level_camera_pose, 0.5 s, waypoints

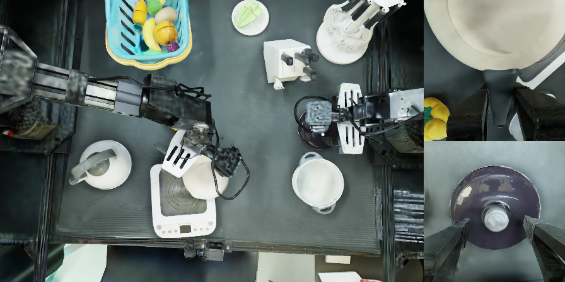R 284 663 106, -19 98 1, 3 0 100, 55. L -80 651 28, -25 92 -29, -44 -38 -81, 22. Camera 706, 0 99 10, 100 0 0
R571666277481598501503500600055 L480663257475592471456462419022

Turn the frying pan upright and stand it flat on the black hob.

R567653276428570500503503600055 L484646259536589473460489409006
